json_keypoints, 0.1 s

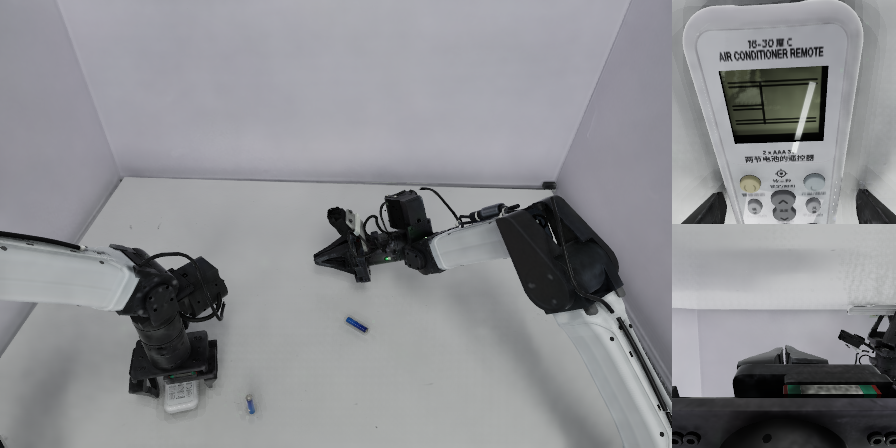R 434 28 63, 0 97 -26, -100 0 0, 3. L 193 238 18, -1 1 -100, 21 -98 -1, 76. Camera -165 1 671, 76 0 -66, 1 -100 2
{"right": {"points": [433.8, -88.2, 94.6, 445.3, 27.6, 63.1, 422.3, 27.6, 63.1]}, "left": {"points": [194.8, 237.0, 137.8, 203.4, 190.8, 17.4, 183.5, 284.6, 18.2]}}

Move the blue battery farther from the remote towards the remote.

{"right": {"points": [408.7, -100.6, 106.4, 449.8, 10.2, 68.6, 387.2, 16.1, 70.3]}, "left": {"points": [194.8, 237.0, 137.8, 203.4, 190.6, 17.4, 183.4, 284.9, 18.2]}}
